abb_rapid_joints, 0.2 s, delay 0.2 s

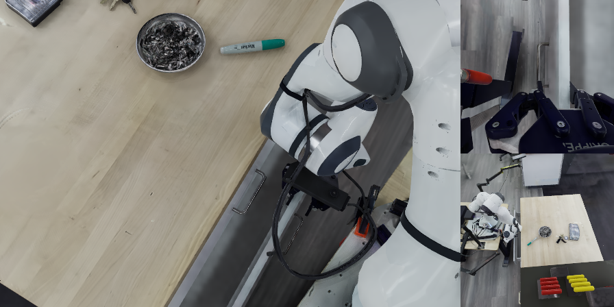R joints -41 42 12 -146 64 166 -15, 262 -108 -203, -1 42 -91, 99 14 6, 44. Camera 157 287 1057, 23 -30 -93, -79 -61 0
MoveAbsJ [-41.2,42.0,11.9,-146.2,64.1,166.3,-15.0], vmax, fine, tool0;
g_MoveTo 43.9;

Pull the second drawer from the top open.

MoveAbsJ [-27.6,38.8,2.8,-152.6,53.9,163.9,-2.7], vmax, fine, tool0;
g_MoveTo 44.1;
